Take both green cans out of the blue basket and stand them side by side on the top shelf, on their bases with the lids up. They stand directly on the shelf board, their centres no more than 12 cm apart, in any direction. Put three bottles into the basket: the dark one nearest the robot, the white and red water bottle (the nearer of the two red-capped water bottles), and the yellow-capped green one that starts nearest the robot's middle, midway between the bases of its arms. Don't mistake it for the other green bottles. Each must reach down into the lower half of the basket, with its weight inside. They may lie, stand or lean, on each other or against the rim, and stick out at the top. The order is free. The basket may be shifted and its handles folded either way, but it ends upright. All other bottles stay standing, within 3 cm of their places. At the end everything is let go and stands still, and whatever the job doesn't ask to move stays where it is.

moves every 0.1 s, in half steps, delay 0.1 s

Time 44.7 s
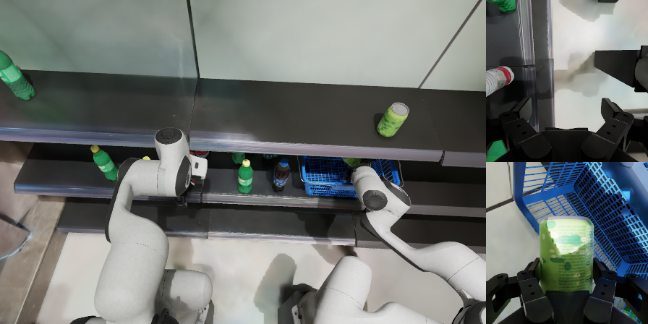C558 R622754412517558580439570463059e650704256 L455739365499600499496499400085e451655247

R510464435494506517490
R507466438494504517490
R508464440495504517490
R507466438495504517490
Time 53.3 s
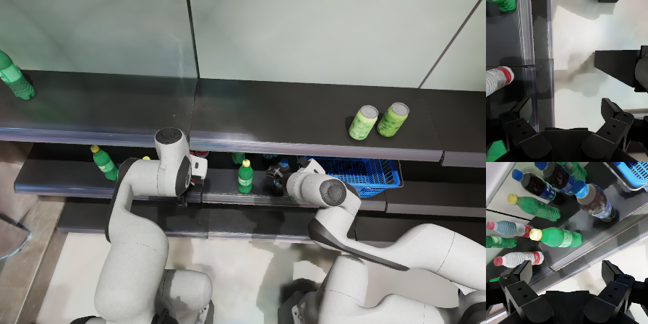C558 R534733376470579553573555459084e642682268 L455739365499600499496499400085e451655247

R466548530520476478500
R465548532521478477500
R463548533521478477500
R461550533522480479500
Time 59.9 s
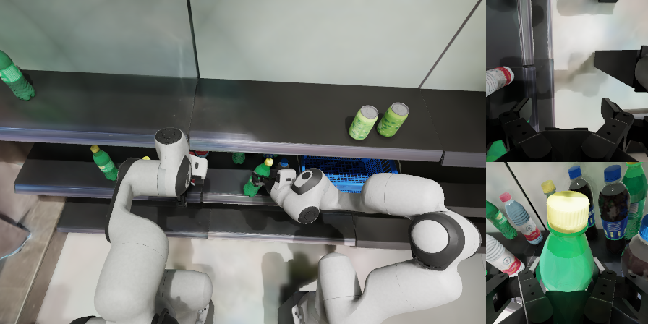C558 R524759400460552575591534524057e622666302 L455739365499600499496499400085e451655247

R560468472495502521490
R552464474495500521490e569556428
R549464478498500522490e568568430
R556466479498502522490
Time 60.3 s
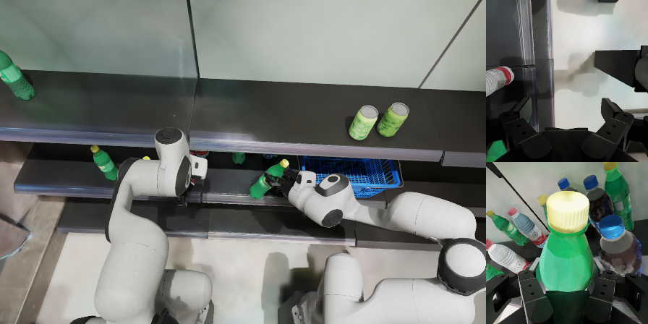C558 R536752395453549574585548521057e638676288 L455739365499600499496499400085e451655247

R564470483499504522490
R557468486501502521490
R554466491501502521490e531560440
R557470492502502523490e531568440
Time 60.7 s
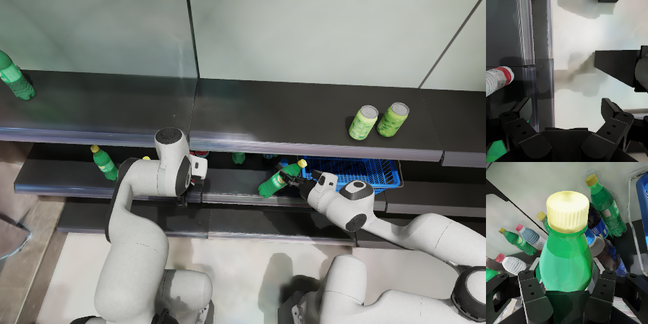C558 R549746392449542575577561519057e646686273 L455739365499600499496499400085e451655247

R561470492504504522490
R559472493503504520490
R559472498505504519490
R556472501505504519490e510550462
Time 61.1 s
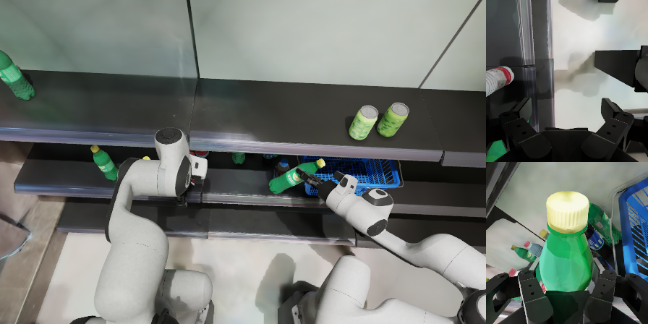C558 R563740392447533578569570517057e649697261 L455739365499600499496499400085e451655247

R558474502508504521490
R560480501509506518490
R562480505508506516490
R561480510508506516490
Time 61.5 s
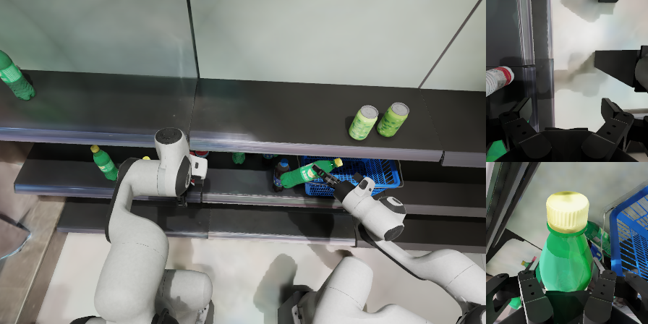C558 R577736392448522582561578517057e650706254 L455739365499600499496499400085e451655247

R558486513509504514490
R559494517509506512490
R560496518508508510490
R555502522508508504490
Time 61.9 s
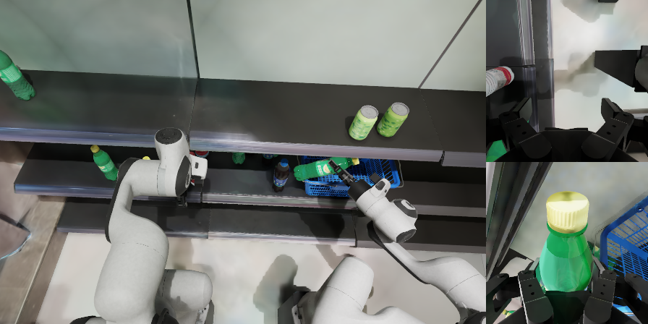C558 R591733396451514586556581518057e651713251 L455739365499600499496499400085e451655247

R555512527506508498490
R551518528505506496490
R546524532504504494490
R543530535503504490490
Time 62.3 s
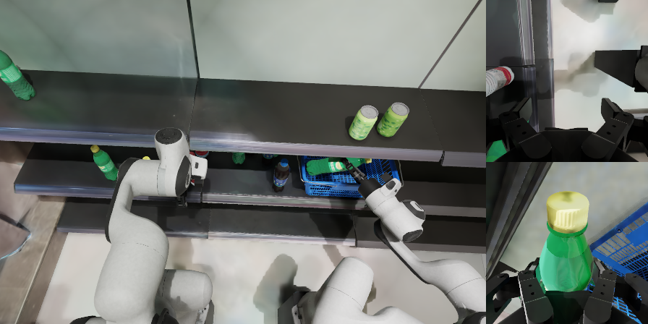C558 R604736401458512590559579517057e652718252 L455739365499600499496499400085e451655247

R543536535500506489490
R540536534499504485490
R537536536498504484490
R537540536498504482490
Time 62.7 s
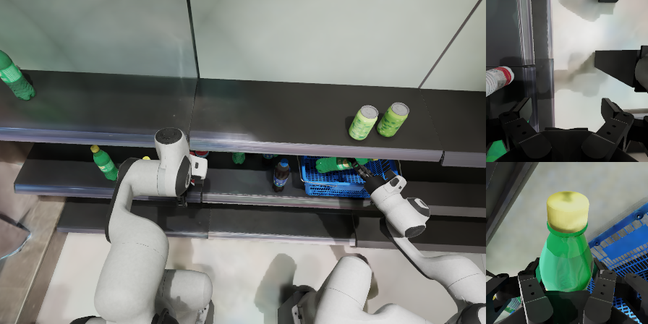C558 R614744408464516592568572514057e654719257 L455739365499600499496499400085e451655247

R533540539495504481490
R535542538494502479490
R535540538494502477490
R535536543493502475490
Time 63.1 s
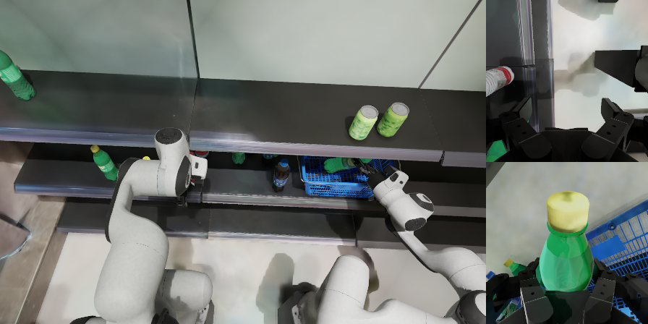C558 R624752415471524593580560509057e655716264 L455739365499600499496499400085e451655247

R533538543490502474490
R533536543489502470490e498466546
R536532544488502468490e496466546
R536536544486504467490
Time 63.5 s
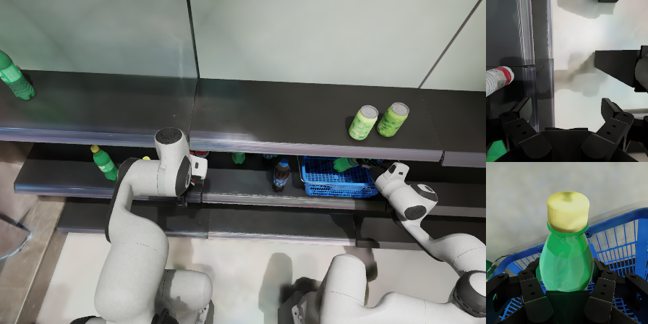C558 R633759424480535591591542503057e655709274 L455739365499600499496499400085e451655247

R536540544486504467490
R532526546486504467490
R525524540487502471490
R512522521492500484490
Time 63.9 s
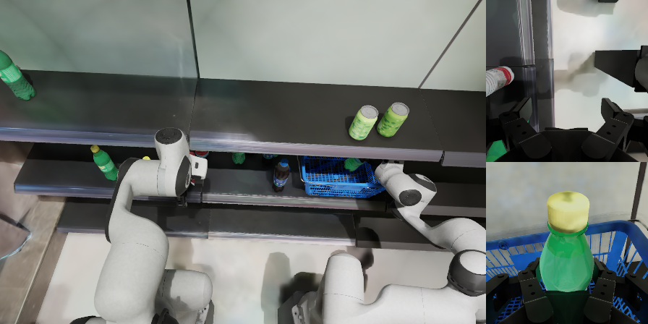C558 R641765433494547588598518497057e653701283 L455739365499600499496499400085e451655247

R511522513494500489490
R513524512495502487490
R509524514493502486490
R499516513495500491490
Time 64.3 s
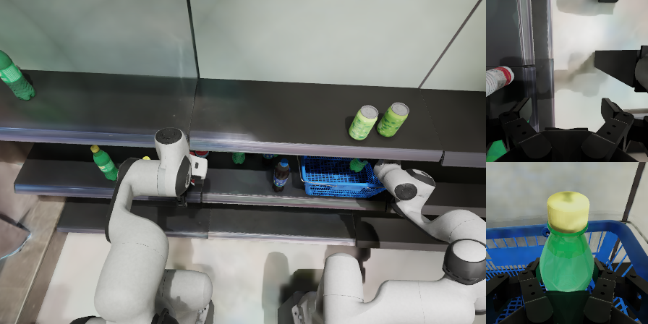C558 R645769436501552586600507495057e651697288 L455739365499600499496499400085e451655247

R498518507496498495490
R503520501496500495490
R501522502
R495516504499500496490
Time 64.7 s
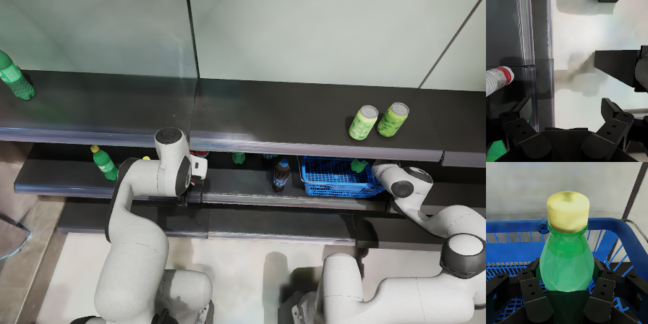C558 R646772437504554584600502494057e650696291 L455739365499600499496499400085e451655247

R493512505499498496490
R496512501
R496508500
R496508500
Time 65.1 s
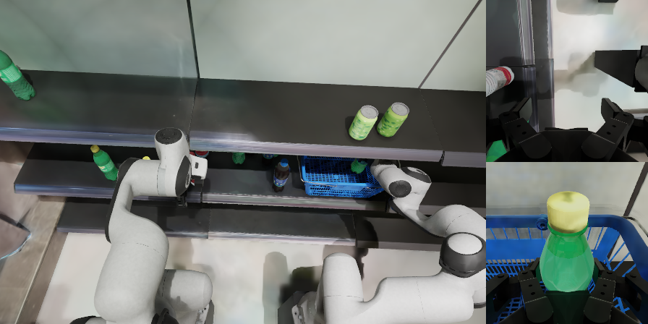C558 R646774438505554584600500494057e650697292 L455739365499600499496499400085e451655247

R494508500498500501527
R494508500498500501527
R494506502498500501527
R496506500499498498521
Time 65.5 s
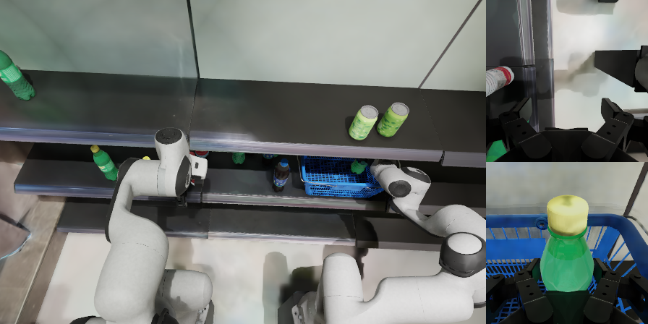C558 R646773438505554584600500494068e650697292 L455739365499600499496499400085e451655247

R495512498498498501513e504508499
R495510498
R497504499
hold
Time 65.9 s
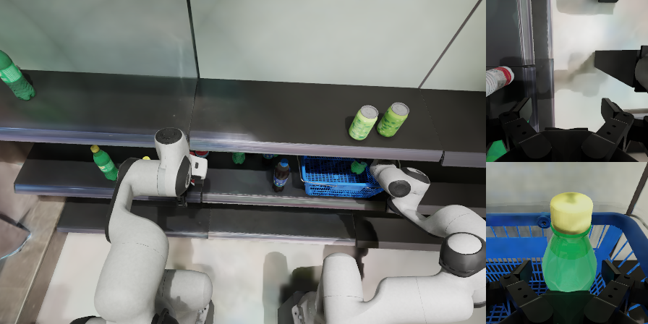C558 R645775438504555584600500495084e651698292 L455739365499600499496499400085e451655247

hold
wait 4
R499488481
R498474460
R492466439
